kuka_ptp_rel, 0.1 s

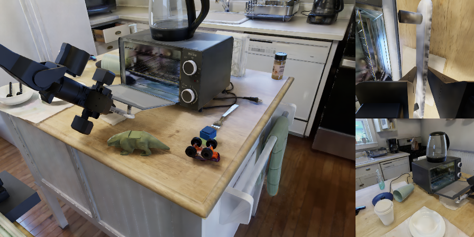R joints -6 82 31 8 -1 89, 357 -35 53, 72 -6 -69, -69 6 -72, 15. Camera -68 -550 405, 71 46 -53, 52 -85 -4

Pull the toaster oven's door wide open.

PTP_REL {A1 0.04, A2 0.55, A3 -0.68, A4 1.43, A5 0.13, A6 -0.05}
GRIP(14.2)
